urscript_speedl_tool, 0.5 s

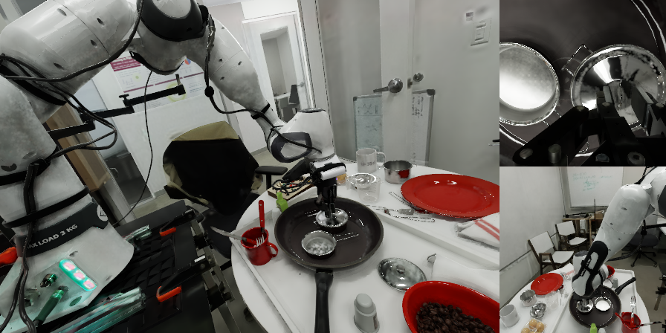R 154 441 565, 2 100 0, 65 -2 76, 26. Camera 506, -10 35 93, 96 26 0

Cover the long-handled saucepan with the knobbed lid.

speedl(in_tool([0.000, -0.008, -0.029, 0.00, 0.00, 0.00]), a=5)
rq_move(181)
